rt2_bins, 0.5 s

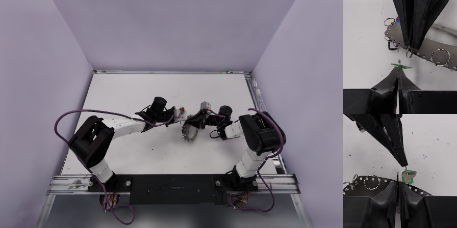R 299 -84 101, 18 98 -6, 98 -18 -5, 2. L 313 -35 103, 26 -83 -49, -94 -10 -32, 3. Camera -110 11 854, 52 -1 -86, -1 -100 0

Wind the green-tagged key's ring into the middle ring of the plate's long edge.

0 128 128 128 128 128 128 255 128 128 128 128 128 127 255
